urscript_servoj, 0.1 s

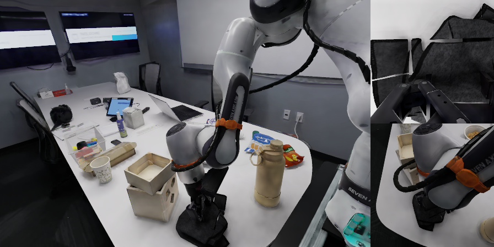R joints -17 45 37 -133 -53 146 45, 353 205 32, -22 -8 -97, -32 95 0, 61. Camera 32 516 603, 71 -57 -42, -66 -75 -10
servoj([-0.2967, 0.7868, 0.6402, -2.3194, -0.9206, 2.5463, 0.7785])
rq_move(75)

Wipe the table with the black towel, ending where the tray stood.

servoj([-0.1974, 0.8432, 0.6287, -2.2563, -0.9433, 2.5603, 0.8615])
rq_move(77)
